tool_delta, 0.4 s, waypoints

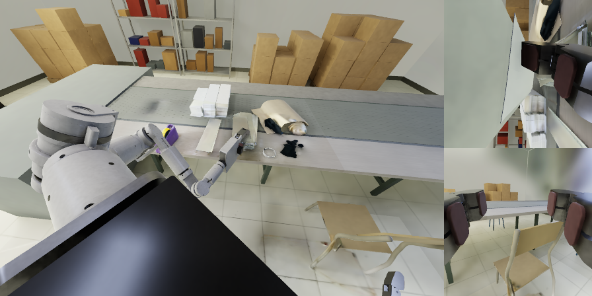R 610 616 2, 65 -13 75, 75 -1 -66, 101. L 164 593 701, 54 0 84, 0 100 -1, 15. Base. Head 42 46. Camera 782, 1 72 69, 100 -2 0

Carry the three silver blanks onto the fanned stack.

R500500500500500500500 L525506519500499500499 B500500497
